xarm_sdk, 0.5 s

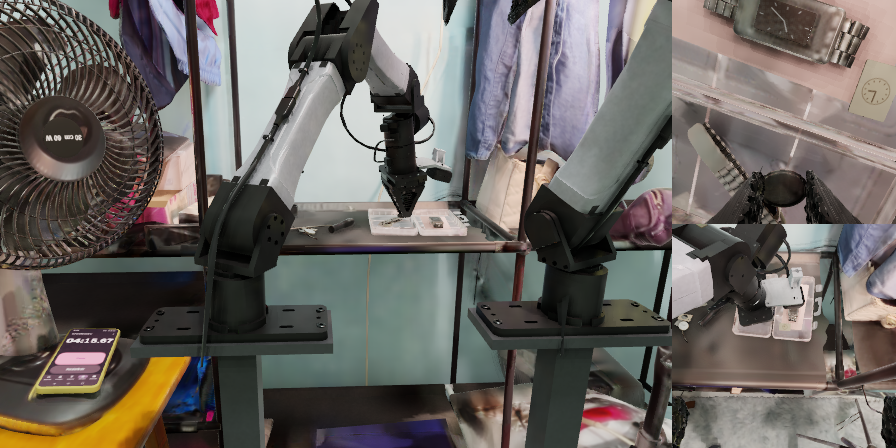R 222 -134 374, 69 2 -72, 2 -100 -1, 94. L 439 -81 40, 20 -14 -97, -96 -21 -16, 23. Camera -471 102 251, 97 -4 -25, -4 -100 0
right.set_servo_cartesian([221.6, -133.8, 373.9, -179.6, -43.7, 1.0])
right.set_gripper_position(850)
left.set_servo_cartesian([438.9, -80.7, 39.6, -170.3, -10.3, -79.4])
left.set_gripper_position(206)

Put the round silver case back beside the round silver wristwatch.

right.set_servo_cartesian([221.6, -133.9, 373.9, -179.7, -43.7, 1.0])
left.set_servo_cartesian([435.4, -78.7, 17.8, -172.3, -8.6, -78.9])
left.set_gripper_position(171)
